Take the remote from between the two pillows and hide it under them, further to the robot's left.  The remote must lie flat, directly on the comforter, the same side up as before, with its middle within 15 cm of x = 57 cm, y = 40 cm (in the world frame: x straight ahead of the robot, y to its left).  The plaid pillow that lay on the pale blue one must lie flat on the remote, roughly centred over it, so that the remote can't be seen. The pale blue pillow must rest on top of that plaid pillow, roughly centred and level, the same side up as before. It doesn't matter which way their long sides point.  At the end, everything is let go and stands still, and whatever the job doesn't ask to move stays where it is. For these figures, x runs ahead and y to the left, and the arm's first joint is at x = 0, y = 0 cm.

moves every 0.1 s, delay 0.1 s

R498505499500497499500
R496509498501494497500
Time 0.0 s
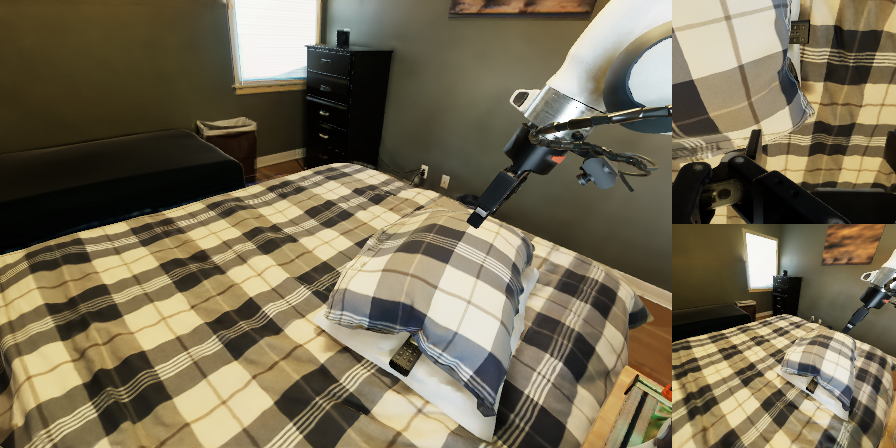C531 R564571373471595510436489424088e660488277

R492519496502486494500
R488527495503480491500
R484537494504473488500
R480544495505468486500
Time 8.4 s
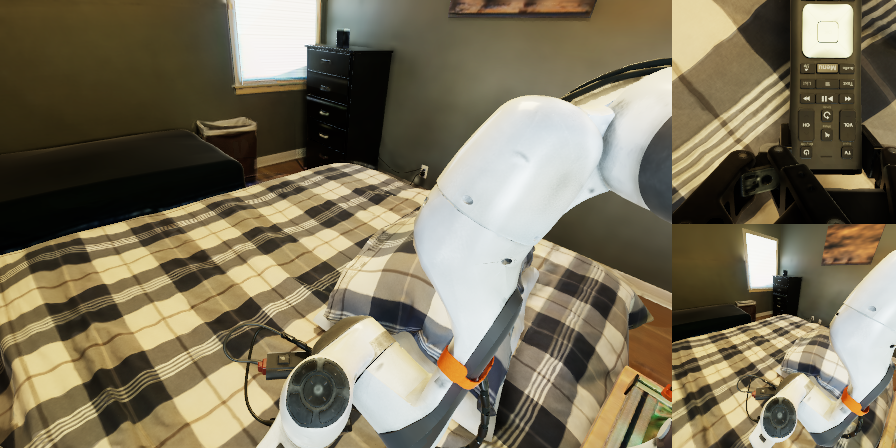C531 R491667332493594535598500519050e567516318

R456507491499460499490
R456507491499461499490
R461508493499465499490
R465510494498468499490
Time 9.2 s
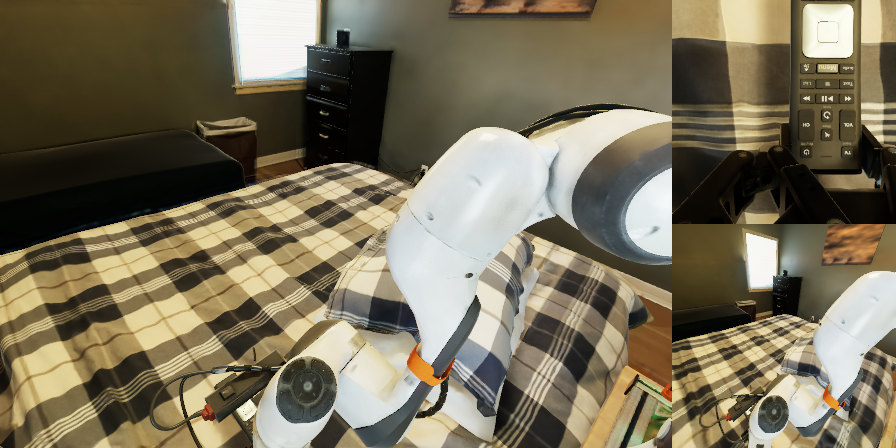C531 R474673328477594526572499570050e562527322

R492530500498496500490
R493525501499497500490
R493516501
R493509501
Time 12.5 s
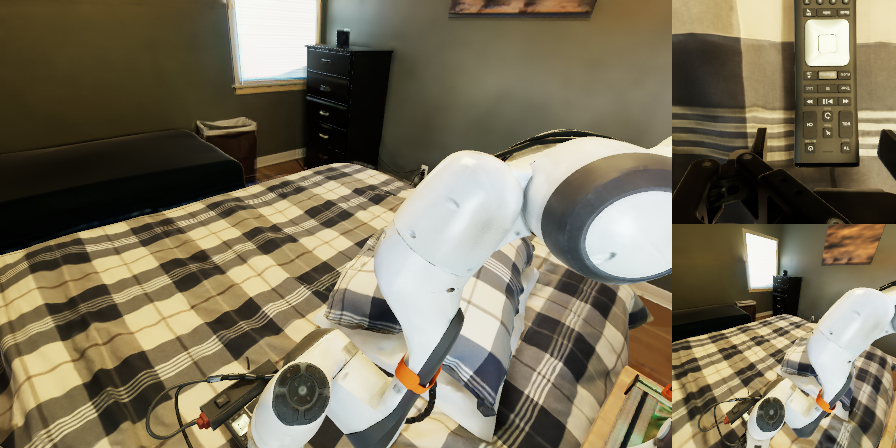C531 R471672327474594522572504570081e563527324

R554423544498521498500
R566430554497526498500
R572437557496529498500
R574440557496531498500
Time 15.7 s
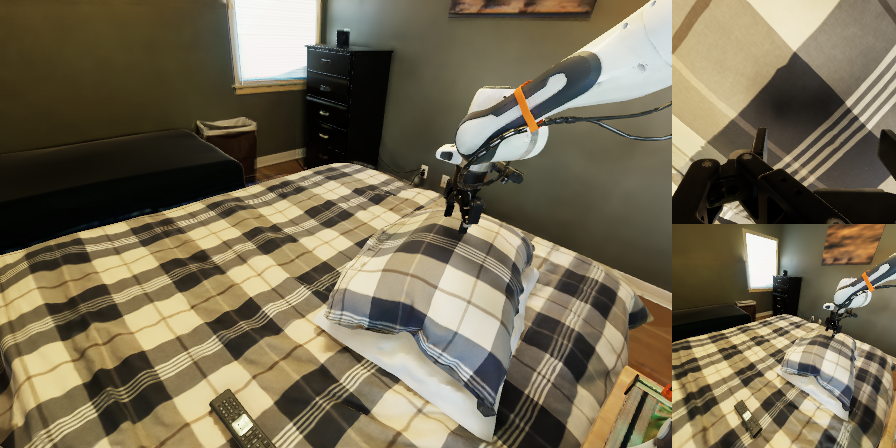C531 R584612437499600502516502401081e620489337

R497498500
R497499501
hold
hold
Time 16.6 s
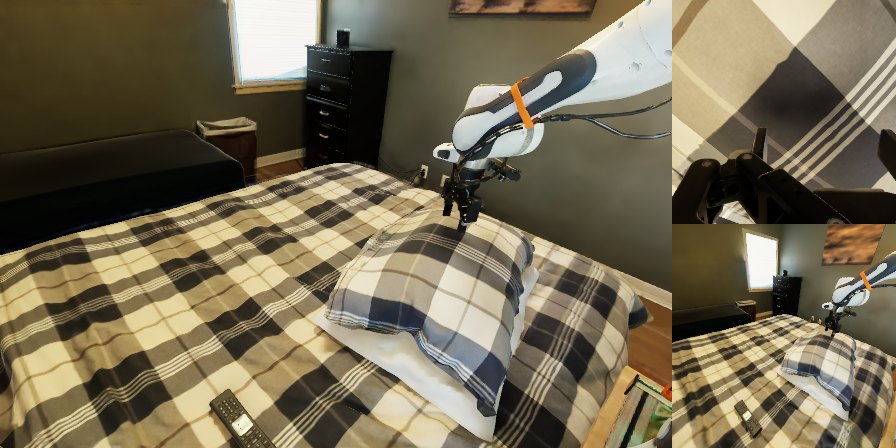C531 R583612438500600500516500401081e619490338

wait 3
R501508498
R501516498
R501528498
R500537500
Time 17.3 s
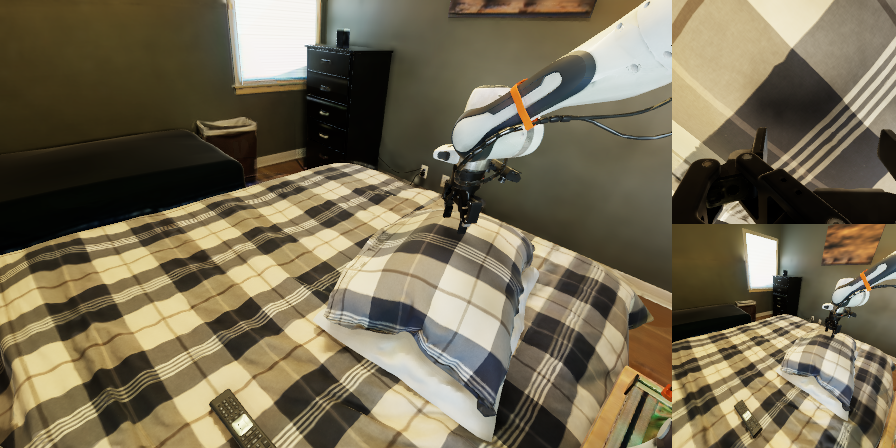C531 R584613437500600499516499401081e619491339

R499541501
R499541502
R499534503
R499527504
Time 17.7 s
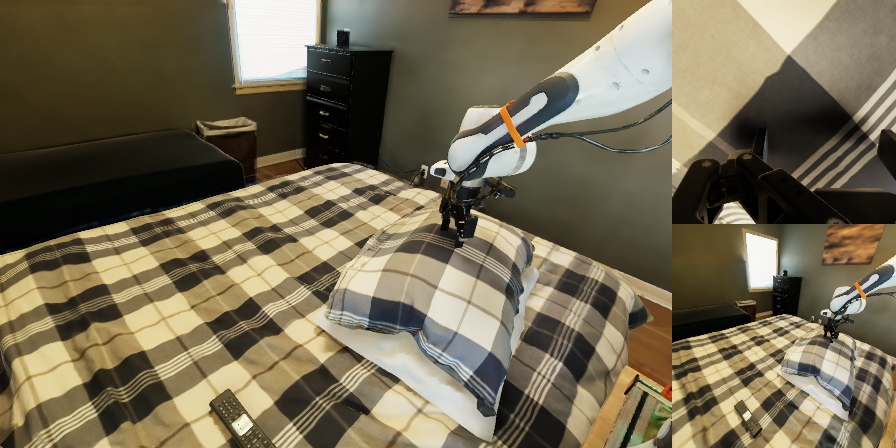C531 R584625436501600498516498401081e617494344

R499516504
R498508504
R498503503
R498501503
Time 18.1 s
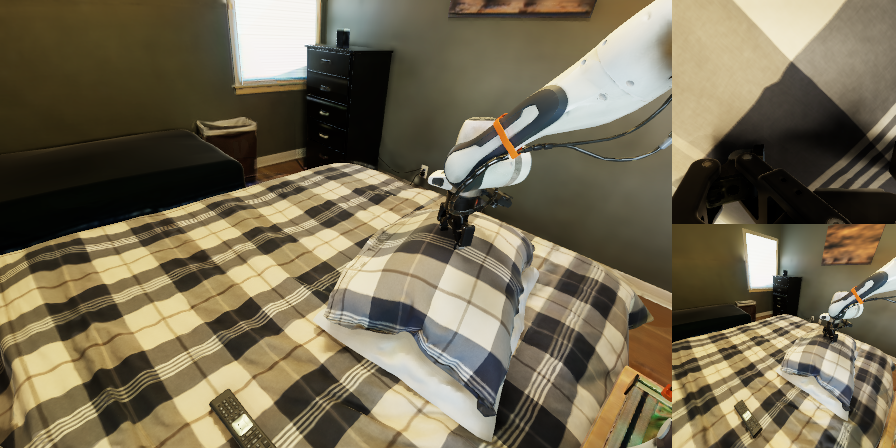C531 R584629436501600498516498401081e616495346

R499501503
R499501503
R499501502
hold
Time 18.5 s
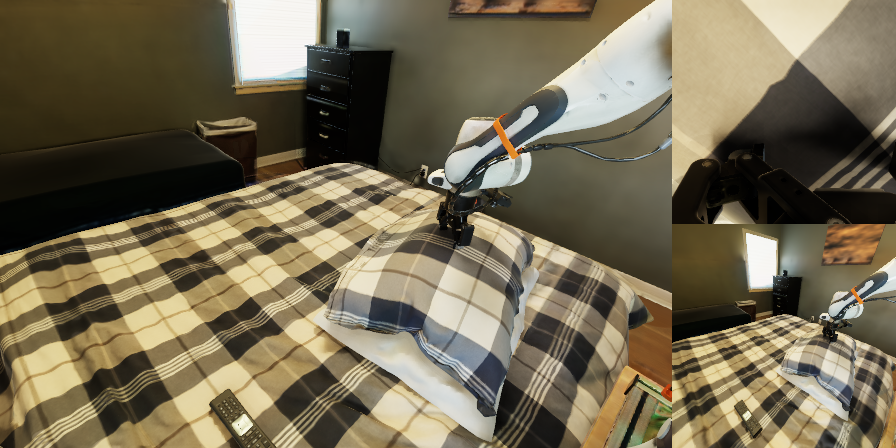C531 R584629437501600499516499401081e616495346

hold
hold
hold
hold
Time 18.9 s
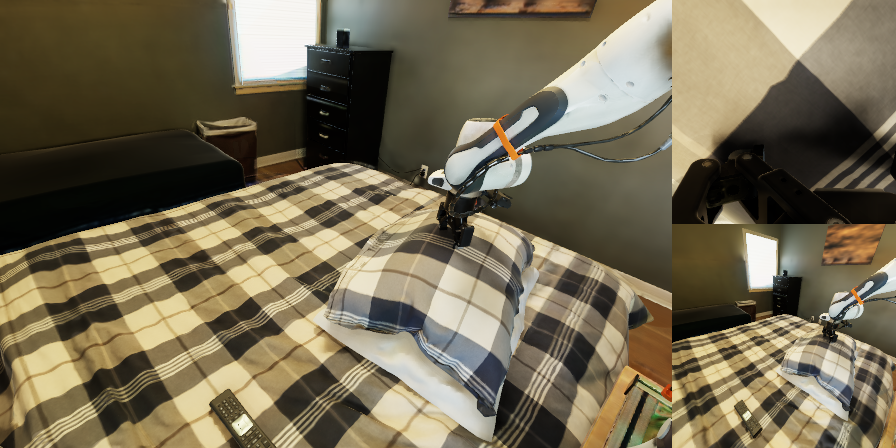C531 R584629437500600500516500401081e616495346

R500499500500500500460
R500499500500500500460
R500499500500500500460
R500499500500500500460
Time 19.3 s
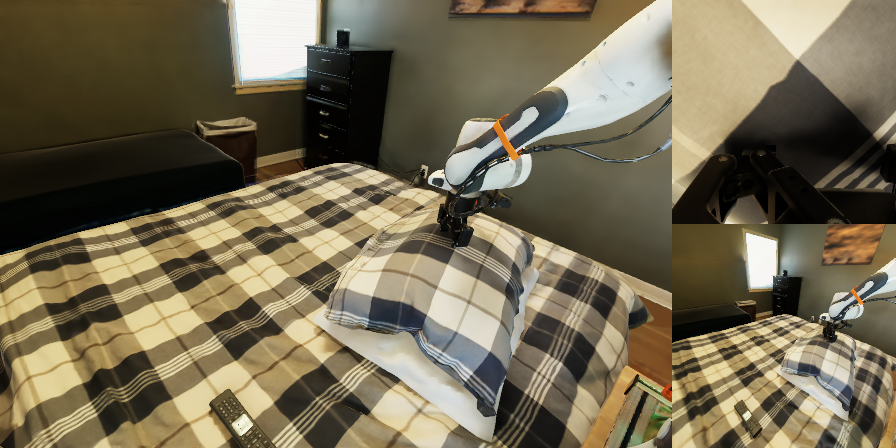C531 R584629437500600500516500401066e616495346

R500499500500500500460
R500499500500500500460
R500499500500500500460
hold
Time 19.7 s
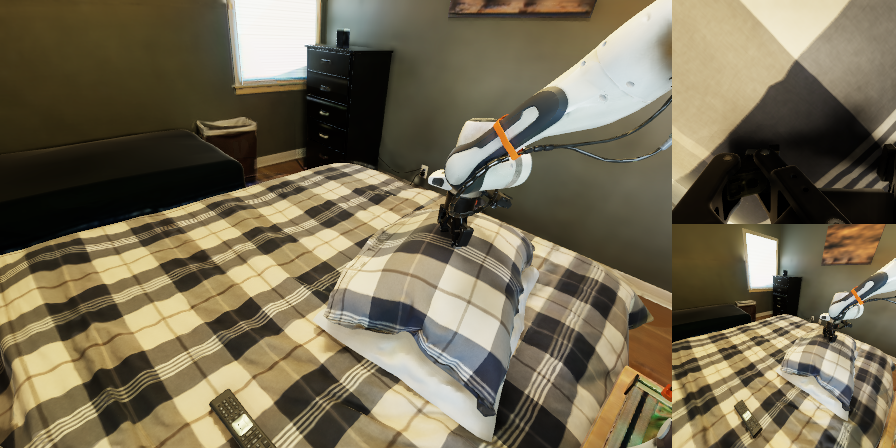C531 R584629437500600500516500401064e617495345

R500490500
R500481500
R497463497
R494446494
R475445478500492500490
R457450462500485500490
R441464446500478500490
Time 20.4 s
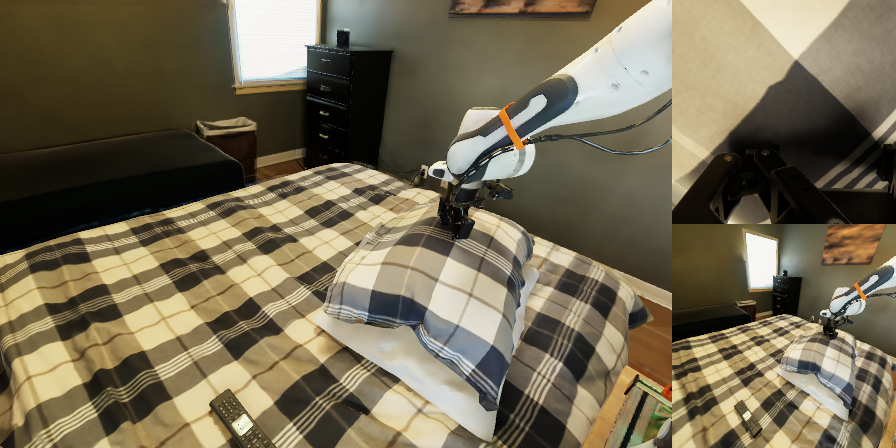C531 R580622435499600500519500402063e617493342

R435476435500474499490
R436483432500473498490
R439485435501473498490
R441485439502473498490
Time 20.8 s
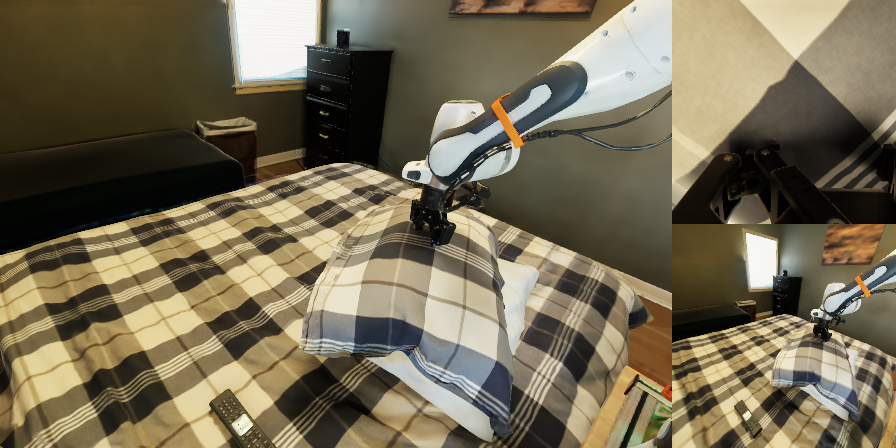C531 R555618415498600498544499410063e614489334

R441484443502473498490
R441484445503472498490
R440484446503472498490
R439485446503472498490
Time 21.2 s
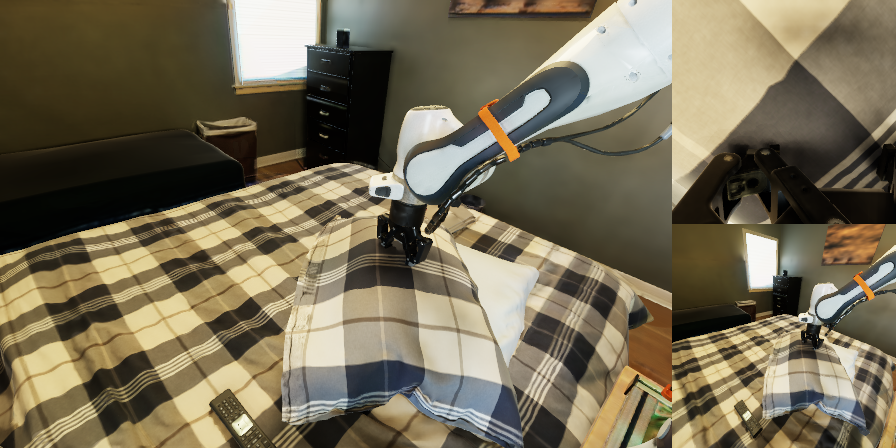C531 R538618398498600497563499422063e610488330

R437485447503473499490
R435486449503473499490
R432488451503473498490
R430490452503473498490
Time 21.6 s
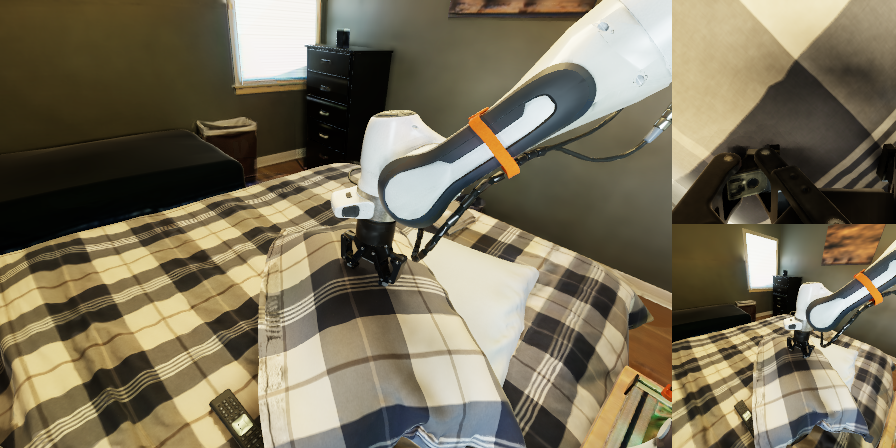C531 R518616378498600498581500441063e605489326

R429492452502473498490
R427496453502473498490
R427501454502473498490
R427508455502476498490
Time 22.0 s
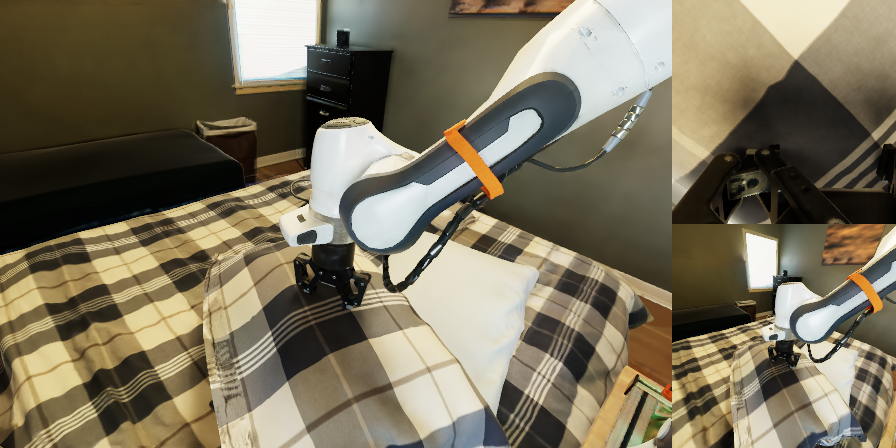C531 R496617358498600498594501467063e595494326

R426515455502478498490
R429520459502480498490
R432522462502481498490
R441524471502484498490
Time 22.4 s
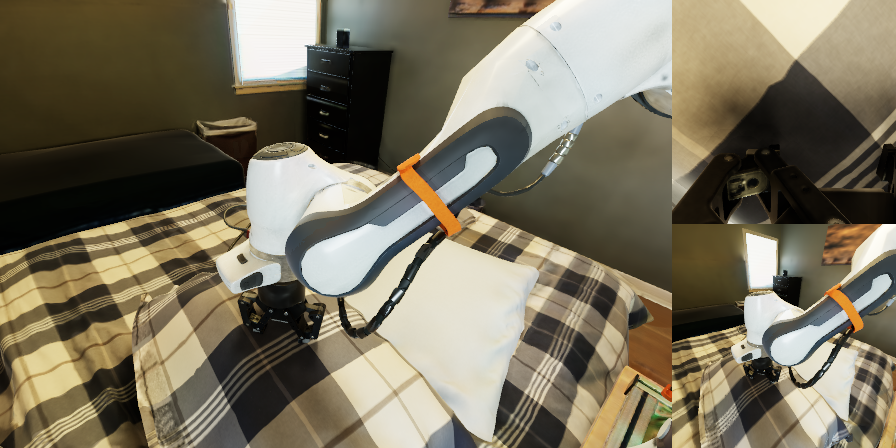C531 R479623343498600498599501485063e585502327

R449525478503486498490
R464528491503491498490
R476531501503494498490
R485527509504496498490
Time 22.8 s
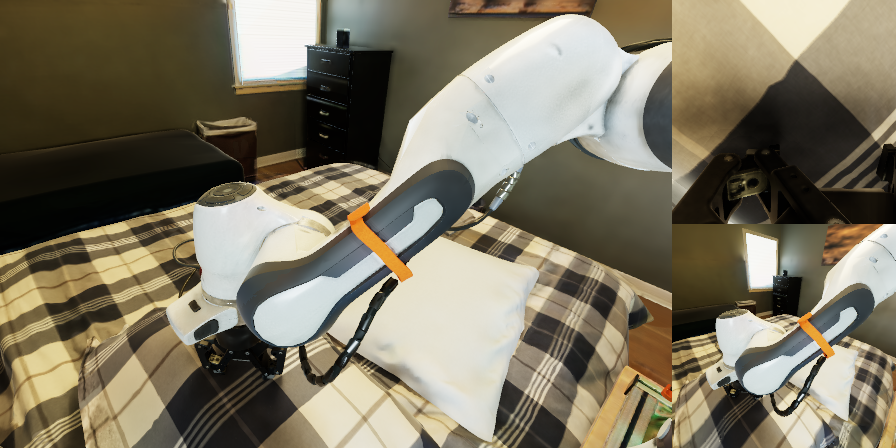C531 R466634333499600496600501497063e573513328

R489523513504497499490
R489516513505498500490
R489511510505498501490
R489503509505498501490
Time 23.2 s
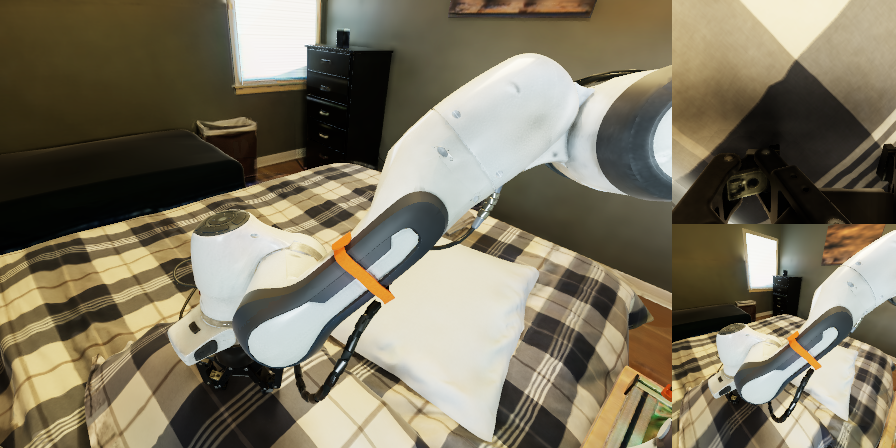C531 R466642334501600496600499497063e570519330

R490499508505498501490
R491497508504498501490
R491497508504498501490
R491497508504498501490
R491497508504498501490
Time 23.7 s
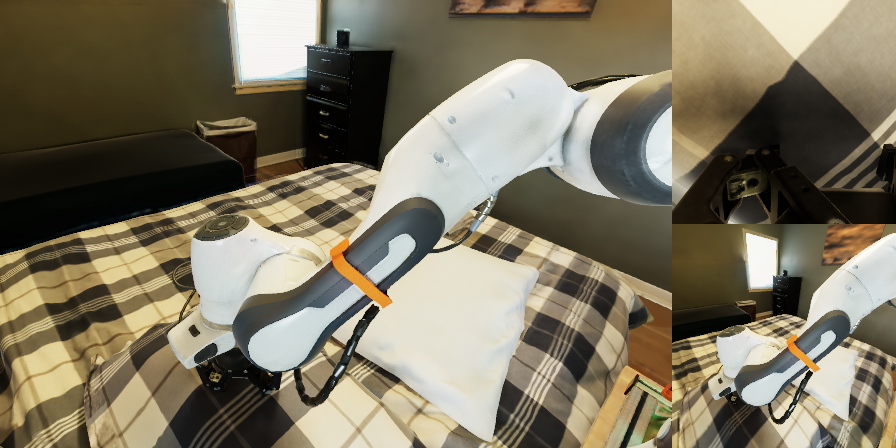C531 R466644334501600496600499498063e569520329

R492497507504499501490
R494497504
R497497502
R499497500
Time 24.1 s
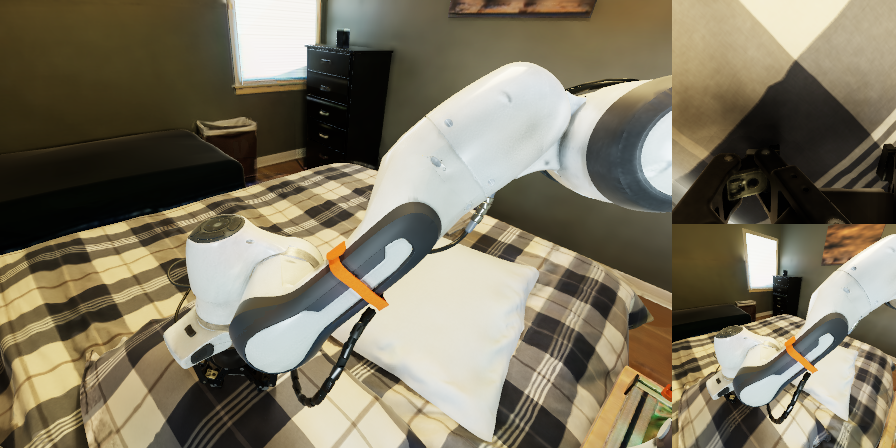C531 R464643336500600500600500499063e568520329

R501498500
R502499501
R503499501
R503499500
R503499500
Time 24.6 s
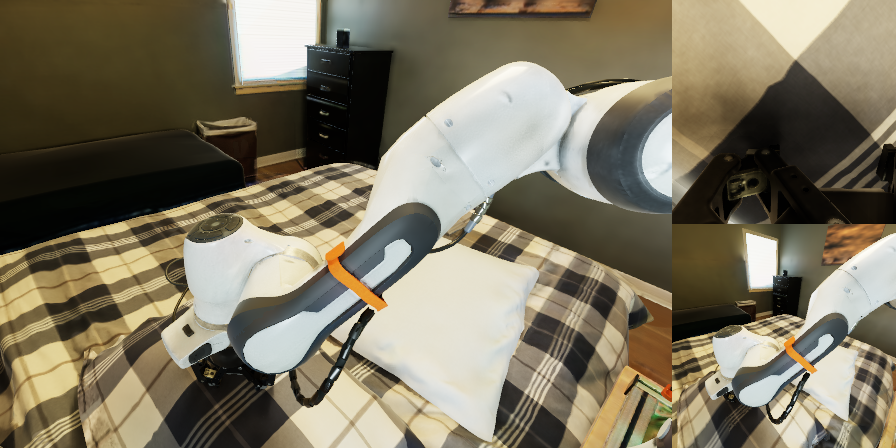C531 R463643336499600500600501499063e568520328

R502499499
R502499499
R503499499500500499518
R503499499500499499518
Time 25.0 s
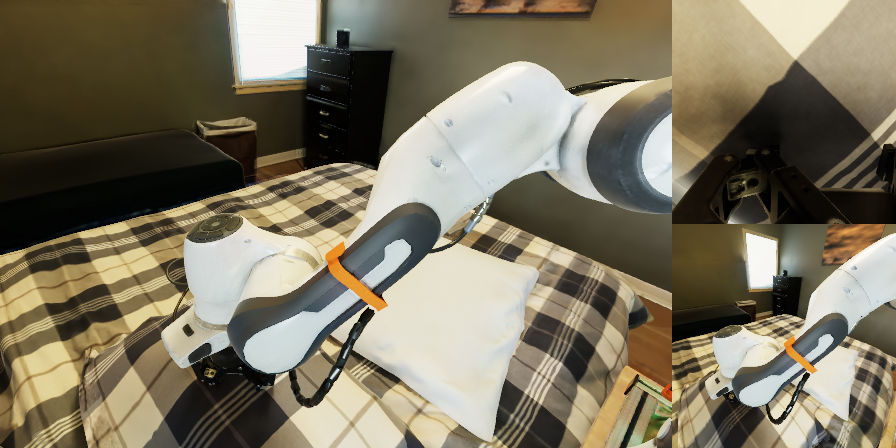C531 R463643336499600500600501498063e568520328

R503499499500499499518
R503499499500499499511
R504503498
R505506498
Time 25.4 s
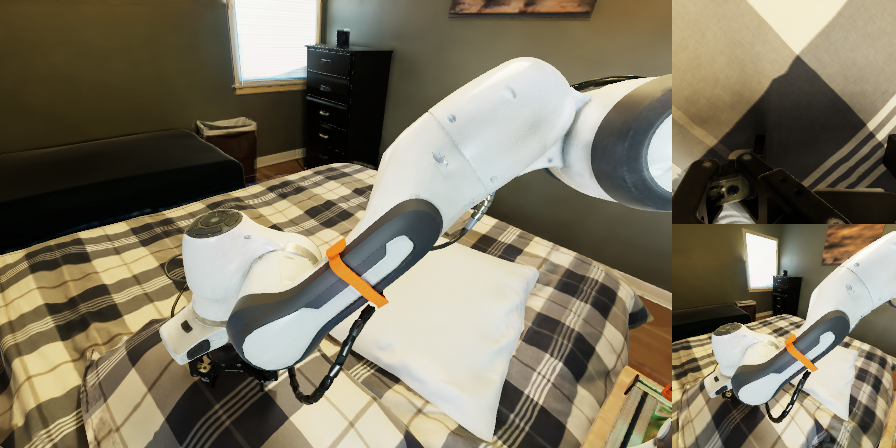C531 R463641336499600501600501499081e569520328

R504506498
R503506499
R501505499
R500504500
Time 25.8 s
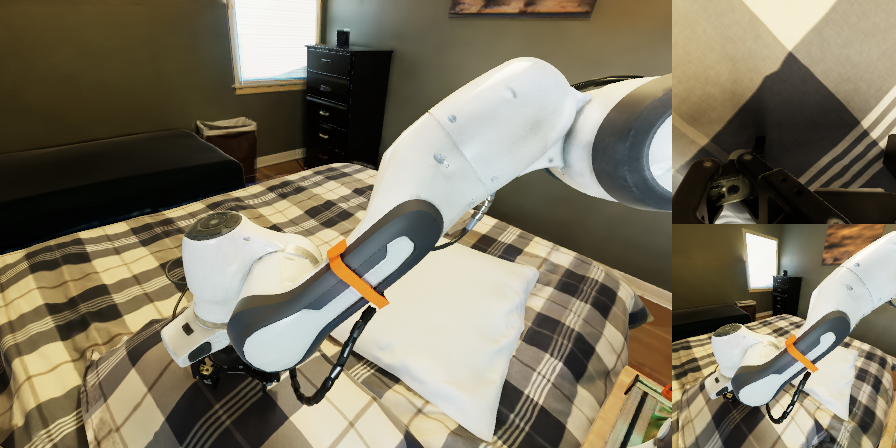C531 R464642336500600501600500499081e569520328

R499503500
R498502500
R498492500
R498482501
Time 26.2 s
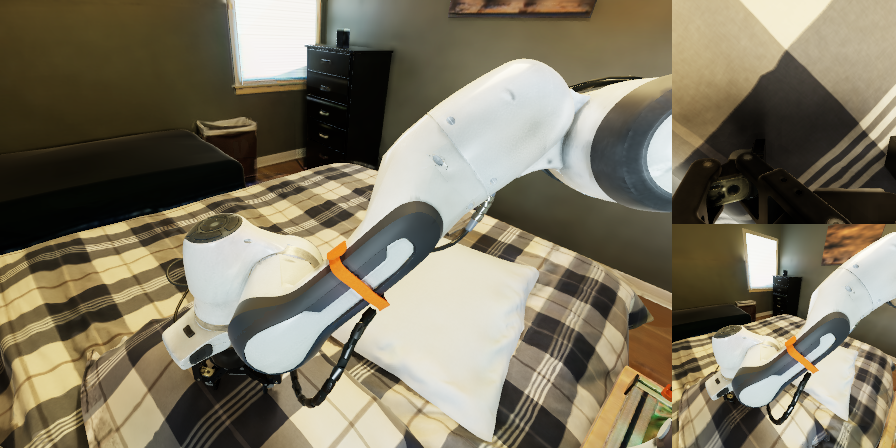C531 R464643336501600501600499499081e569519328

R500461502
R503442504
R524441520499507500500
R545448535498515500500
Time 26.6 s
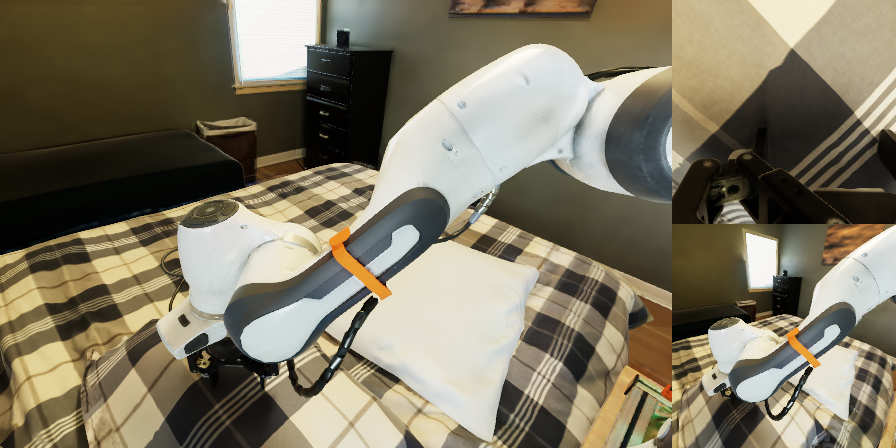C531 R463632337500600502600500499081e572515328

R567467548498521500500
R582483554498525499500
R586493555498527500500
R585496553499528502500
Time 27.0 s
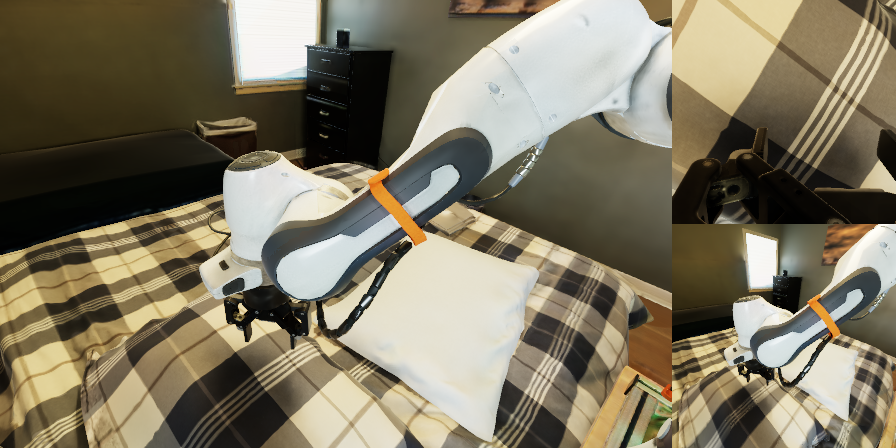C531 R479626351502600501598498482081e582505330

R583496551499528502500
R582494550500528503500
R580492550500528503500
R578492550501528503500
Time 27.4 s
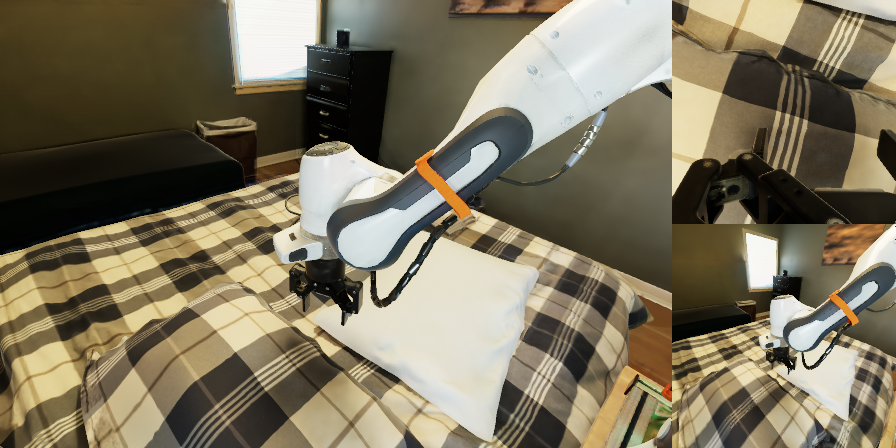C531 R505627371503600500589497455081e594497331

R577492550501527503500
R575492550501527503500
R574496550500528504500
R572500551501528504500
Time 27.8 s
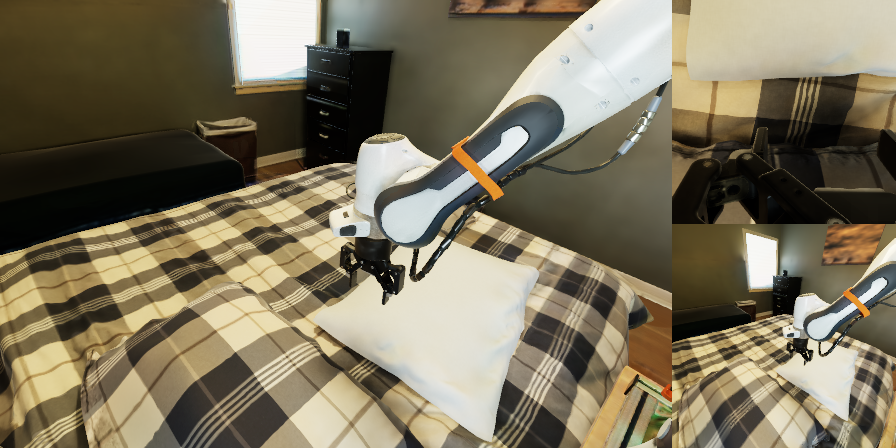C531 R529627388503600499575497434081e603492332

R570509551501527504500
R568516550501527503500
R566522550501527503500
R564525551501527503500
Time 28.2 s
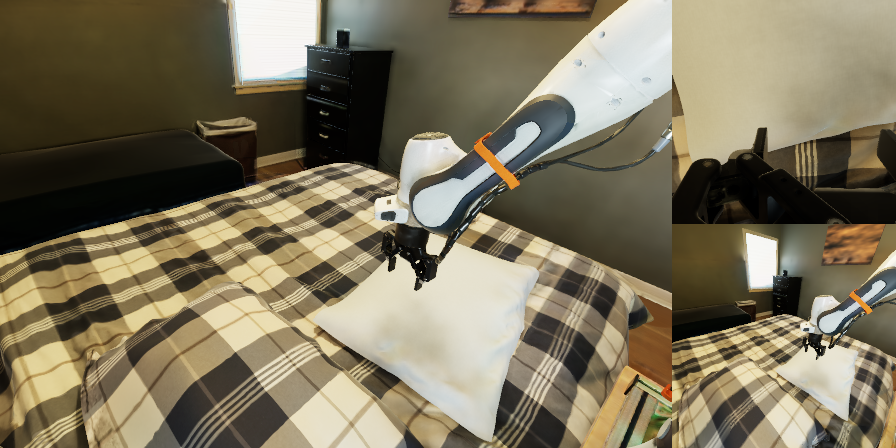C531 R552631404503600499557498418081e609492335

R561528552501526503500
R559530553501525503500
R552528550501523503500
R545526548501522503500
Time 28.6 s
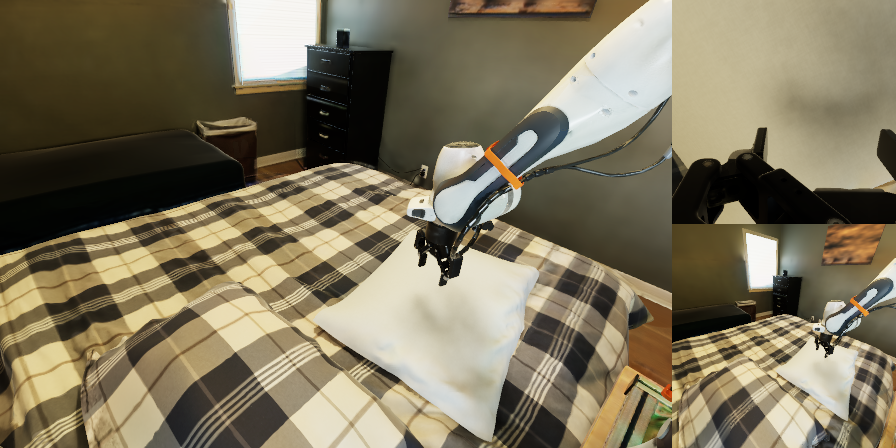C531 R573640418503600499537498407081e612494342

R534521543501519503500
R527518538501516503500
R518513531502513503500
R512510526502511502500
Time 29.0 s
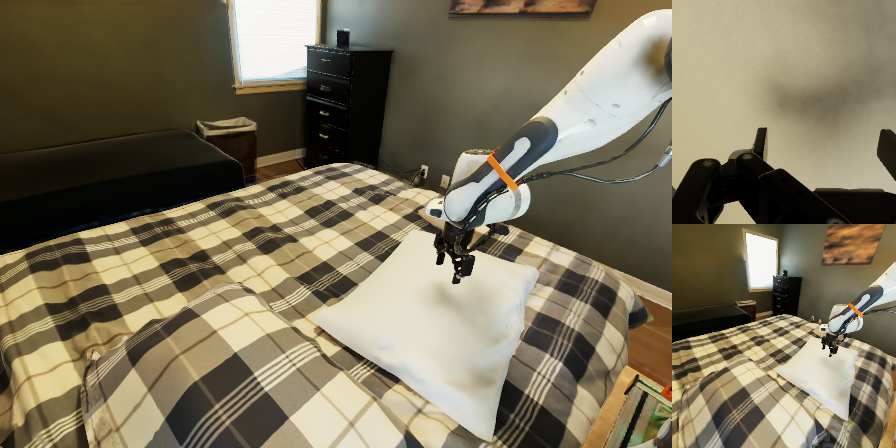C531 R585645427502600498523498403081e614498349

R505506519502508502500
R500503514502506502500
R497500510502505502500
R497499509502504502500
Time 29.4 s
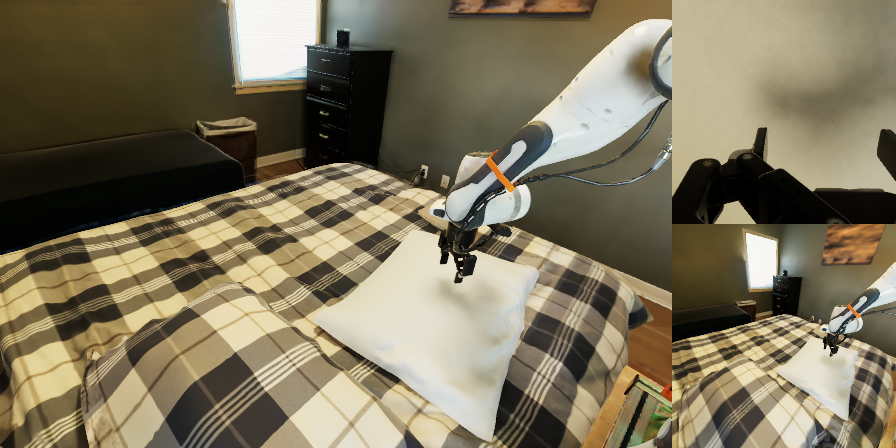C531 R587647429502600498520498402081e614500351

R497499509502504502500
R497499509502504502500
R498500507501503502500
R499501505
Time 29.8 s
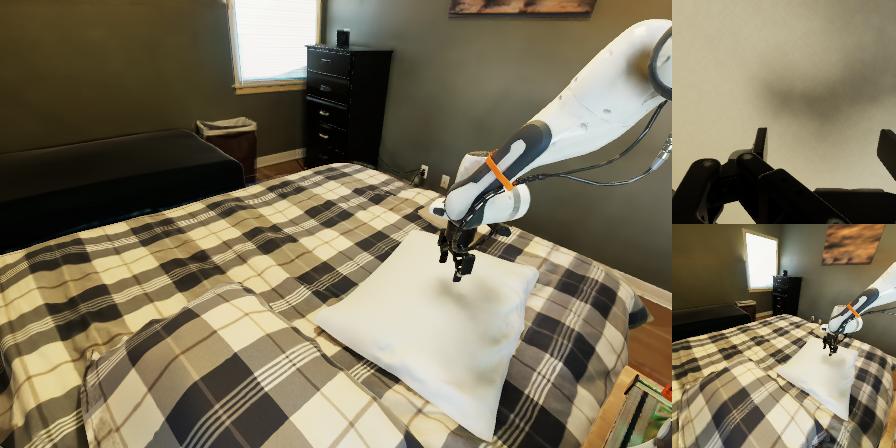C531 R587647431501600500517499401081e614500352

R500501503
hold
hold
hold
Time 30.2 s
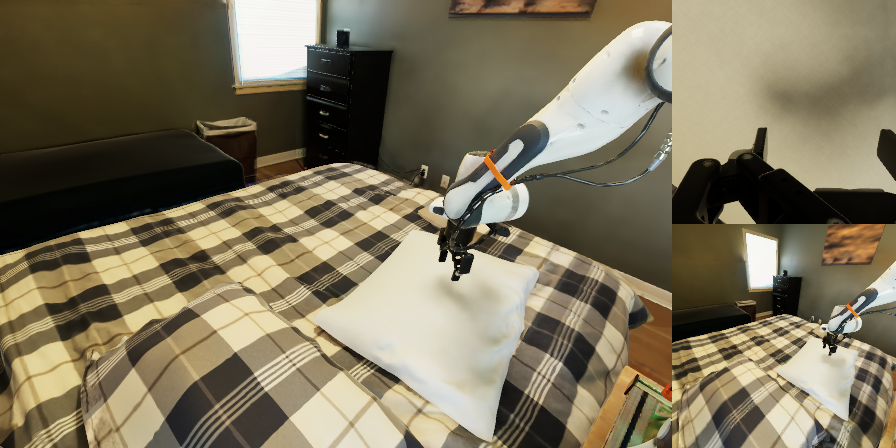C531 R586647432500600500516500401081e614501352

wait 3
R500507499
R500514499
R500527499
R500538500
R499542500
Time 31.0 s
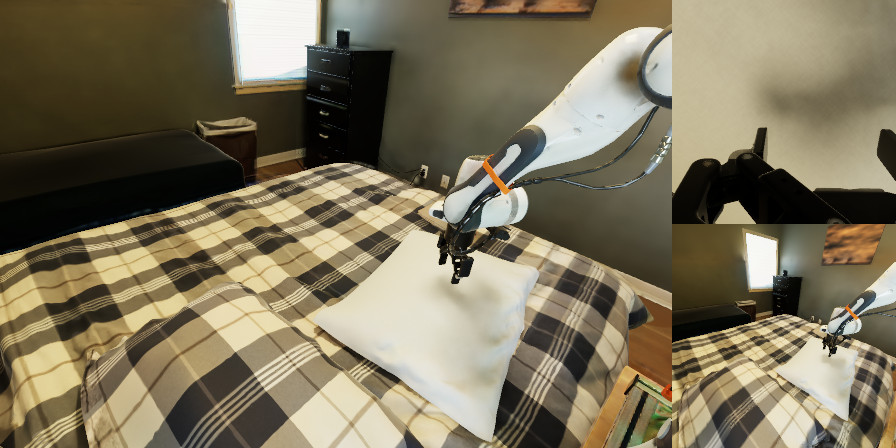C531 R587651431500600500516500401081e613503354

R498542501
R497538502
R497535503
R497527503
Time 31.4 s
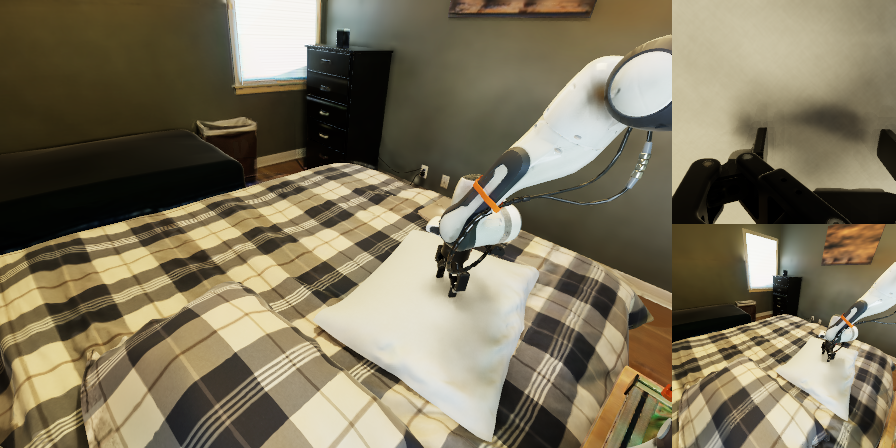C531 R587664431501600500515500401081e611510360

R497522503
R497513502
R496507502
R496502501
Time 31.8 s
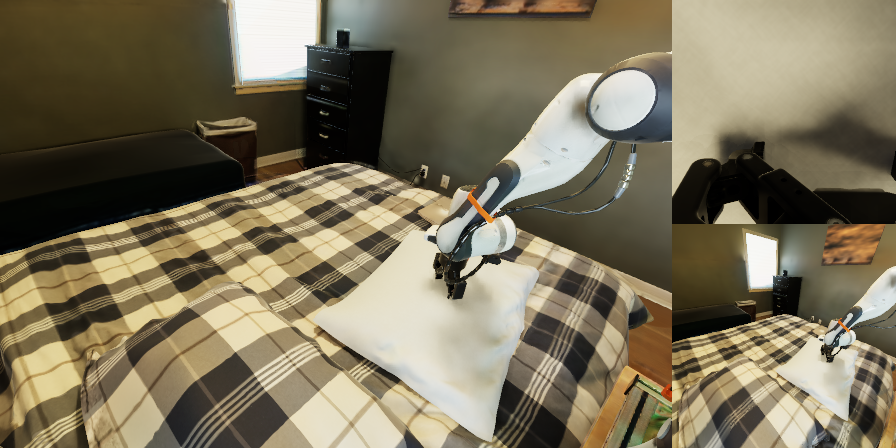C531 R588669431501600500515500401081e610514363

R497500501
R497500500
R498500499
R498500499
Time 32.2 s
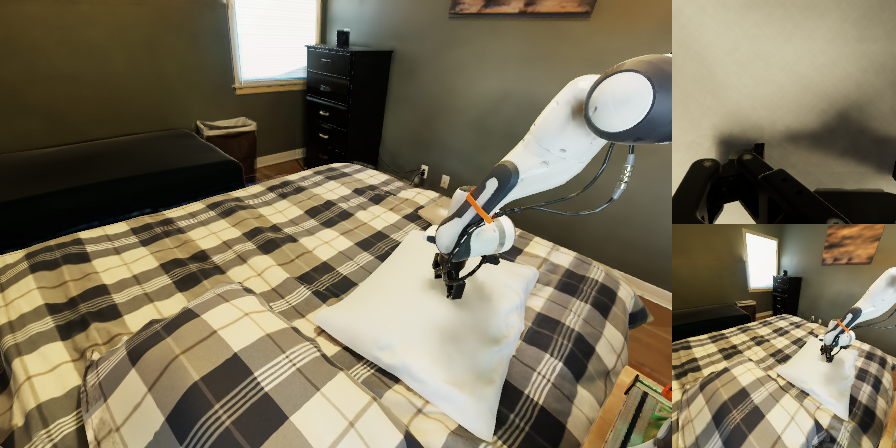C531 R587669432501600500516500401081e610515364

hold
hold
hold
hold
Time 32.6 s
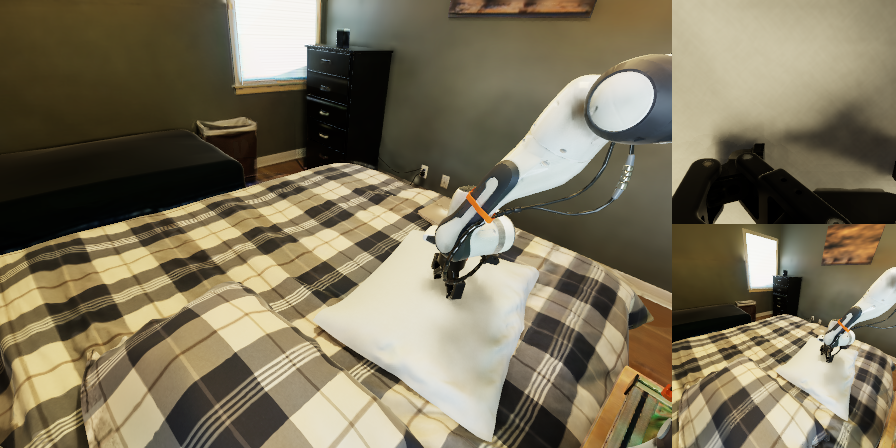C531 R587669432500600500516500401081e610515364

R500500500500500500460
R500499500500500500460
R500499500500500500460
R500499500500500500460
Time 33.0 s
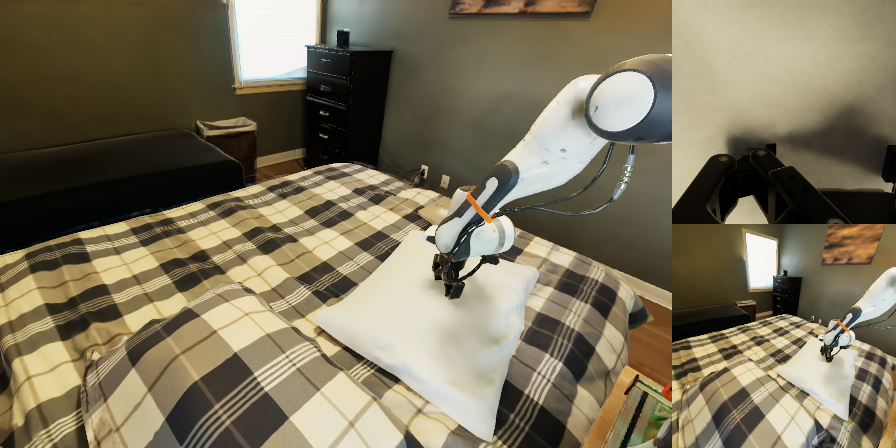C531 R587669432500600500516500401066e610515364

R500499500500500500460
R500499500500500500460
R500499500500500500460
hold
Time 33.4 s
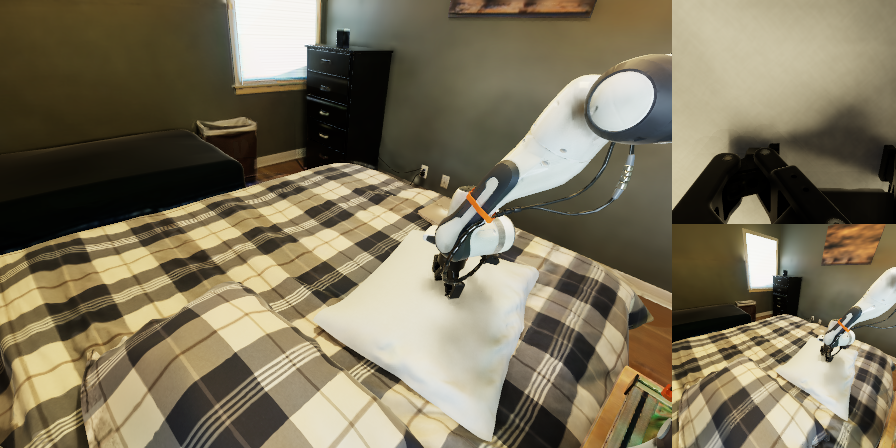C531 R587669432500600500516500401064e610514363

R500490500
R500481500
R500459500
R500438500
R499413496
R498395491
R488391477499496499490
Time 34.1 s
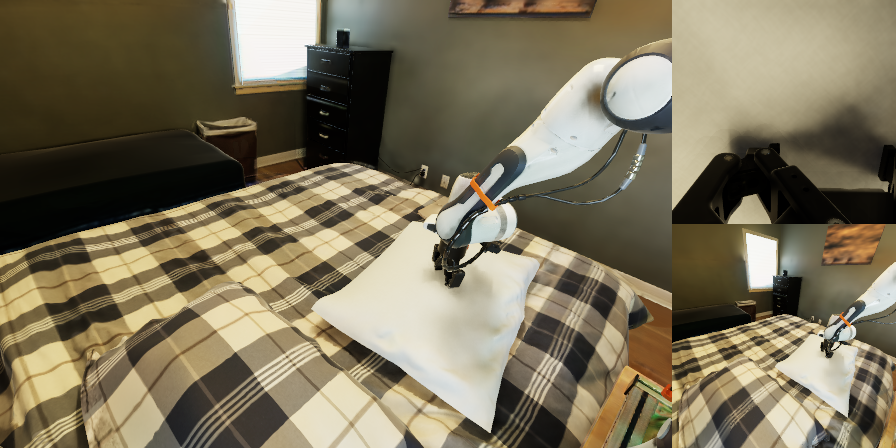C531 R585655435499600500516500401063e612506357

R478394465499492499490
R461410451500486498490
R451425442500482497490
R444440436500479497490
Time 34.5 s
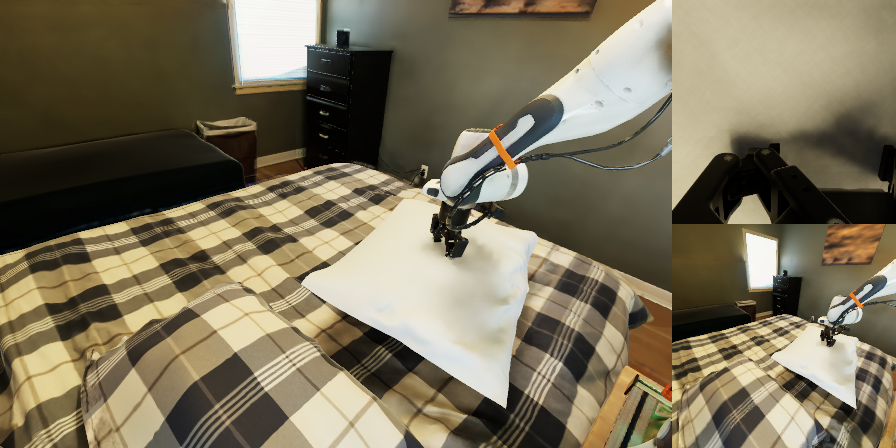C531 R576631429497600500524500403063e615495344

R442449436501479497490
R442457437501478497490
R443462440502477497490
R442469441502475497490
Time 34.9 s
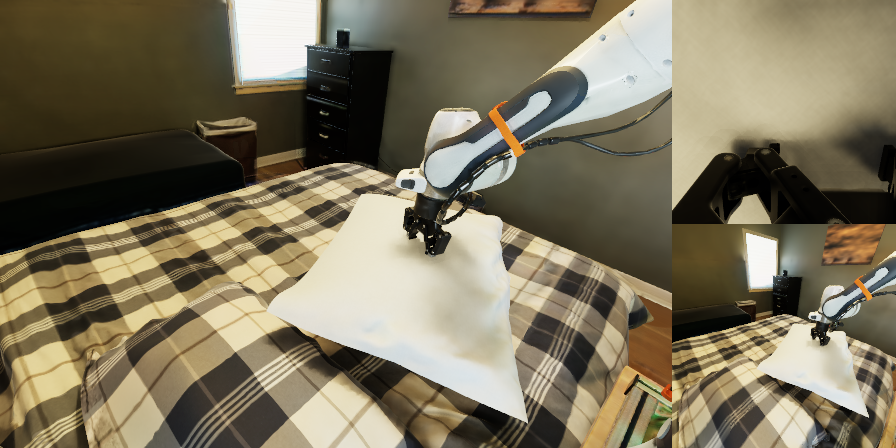C531 R550618409497600498547500412063e613489332

R441475443502474497490
R440481444502473496490
R438484447502473496490
R435486449503473497490
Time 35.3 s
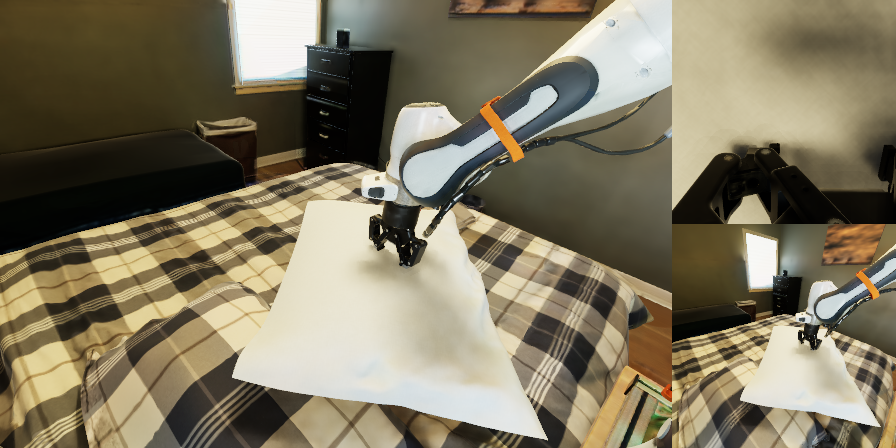C531 R530615390498600498569500428063e609488327

R432489452503473497490
R430492453502473497490
R428493454502473497490
R426494455502473497490
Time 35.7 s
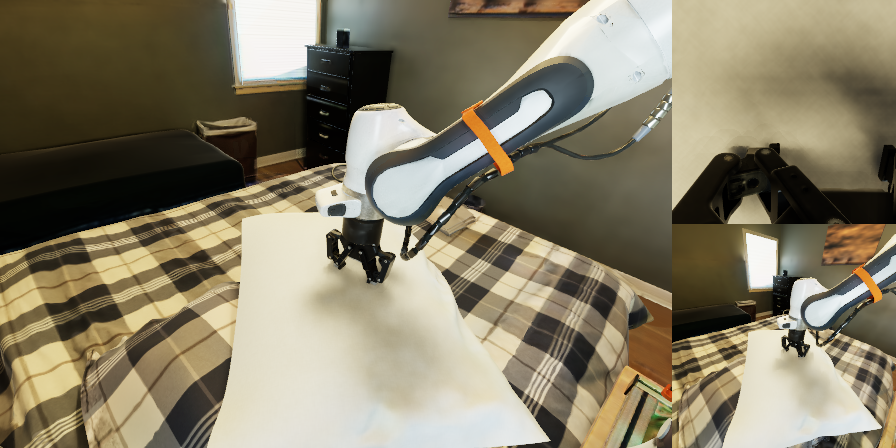C531 R511614375498600498585501447063e603490326

R425494456503474498490
R425494456503474498490
R424494457503474498490
R428494460503475497490
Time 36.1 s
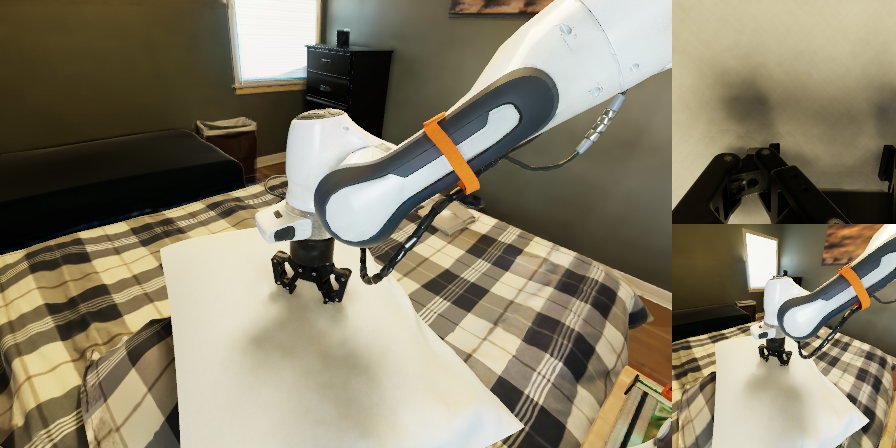C531 R486614356498600498597502475063e592497328

R431494463503477497490
R440498471503480498490
R448502478503483498490
R465510490503489498490
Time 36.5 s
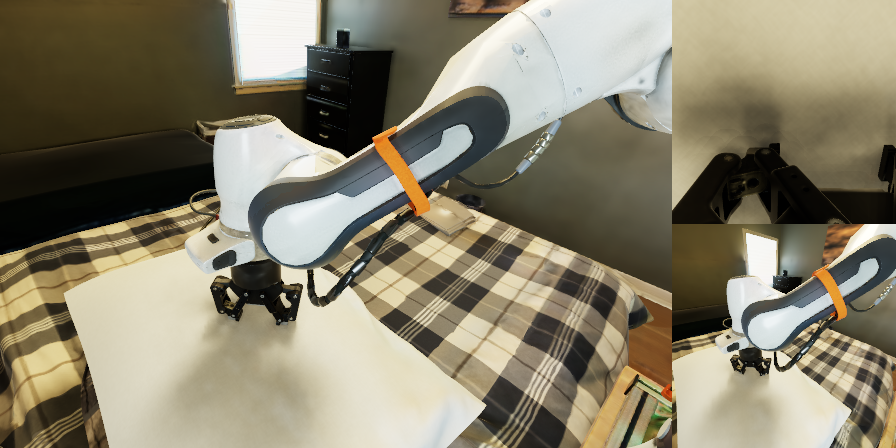C531 R468614343498600497600502498063e581505328

R480517500504494498490
R490517506504498498490
R495515509504499498490
R496505509505500499490
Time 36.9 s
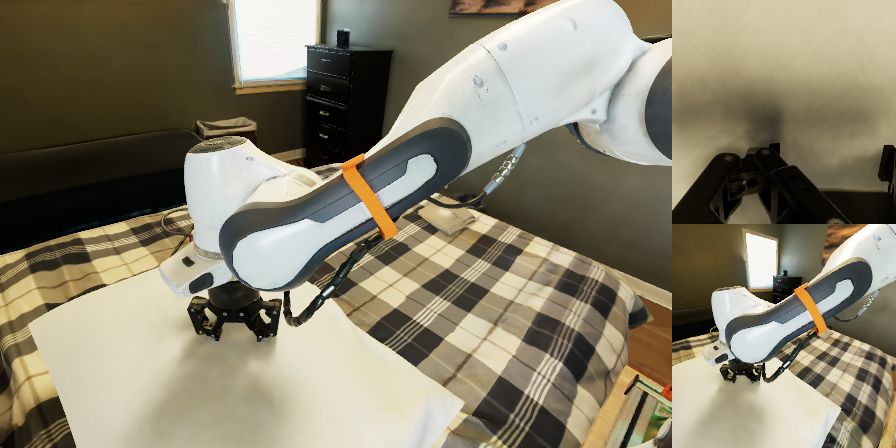C531 R464621341499600496600501502063e576511329

R495498508505500500490
R495494507505500500490
R496495507505500500490
R496495507505500500490
R496495506505500500490
